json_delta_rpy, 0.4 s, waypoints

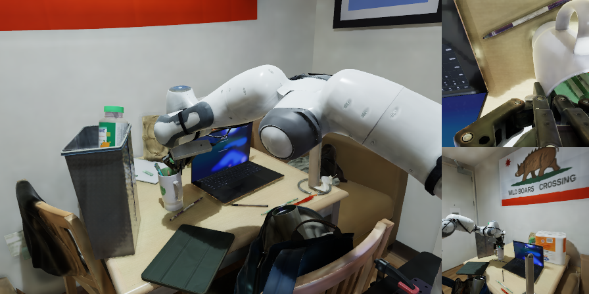R 847 150 136, 30 -2 -96, 6 100 0, 6. Camera -93 531 621, 80 -48 -36, -53 -85 -4

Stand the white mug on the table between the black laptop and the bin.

{"arm": {"position": {"x": -1.8, "y": 1.8, "z": -2.8}, "rotation": {"roll": 0.5, "pitch": 0.3, "yaw": 0.0}, "grip": 0.00}}
